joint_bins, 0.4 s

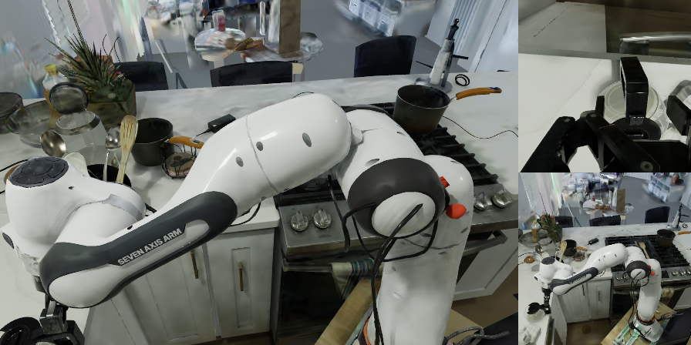R joints 14 9 28 -106 -1 130 -13, 494 447 142, 14 21 -97, -81 59 1, 63. Camera 6 438 756, 50 -58 -65, -75 -66 0

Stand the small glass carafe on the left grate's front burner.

131 133 129 134 126 128 128 188
